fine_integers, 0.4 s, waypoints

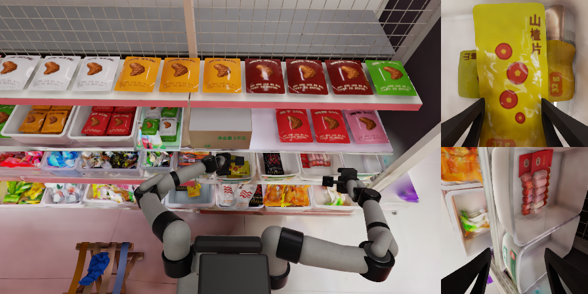R 383 -508 414, 62 0 -79, 79 0 62, 59. L 484 -10 292, 22 -36 -91, -97 -3 -22, 60. Camera -156 21 1486, 54 1 -84, 3 -100 1
38320,-50796,41428,18359,18409,6348,5923,48371,-968,29181,20955,-21155,6365,6036

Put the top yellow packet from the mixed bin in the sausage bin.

38316,-50811,41432,18352,18390,6340,6044,48280,-1566,28434,20688,-20683,6108,7140
